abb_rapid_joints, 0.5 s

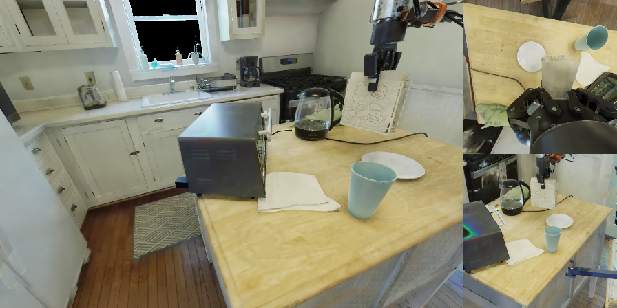R joints -16 6 -11 -108 1 109 -16, 510 -247 271, -7 4 -100, 19 98 2, 41. Camera 302 469 400, 71 -53 -47, -63 -78 -7
MoveAbsJ [-15.5,6.1,-10.8,-107.6,1.2,109.3,-16.0], vmax, fine, tool0;
g_MoveTo 41.2;

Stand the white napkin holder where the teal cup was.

MoveAbsJ [-11.0,-4.1,-6.3,-117.3,-0.8,111.6,-16.1], vmax, fine, tool0;
g_MoveTo 1.6;
